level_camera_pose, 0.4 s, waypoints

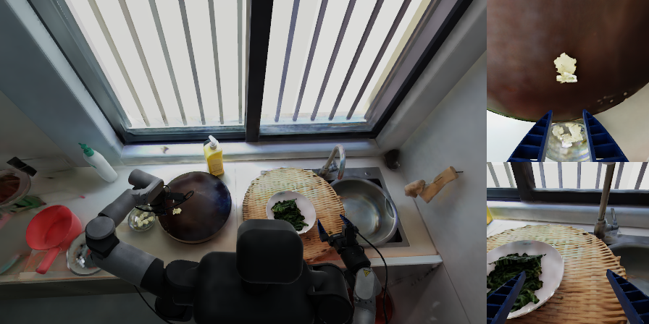R 394 1095 405, -23 28 93, 97 1 23, 102. L -369 1145 475, -1 100 1, 15 1 -99, 38. Camera 1244, 1 84 55, 100 -1 0
R598774351477528593597501523102 L408786369499600501515501401038

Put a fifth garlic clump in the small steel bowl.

L418787370500600501514501401038
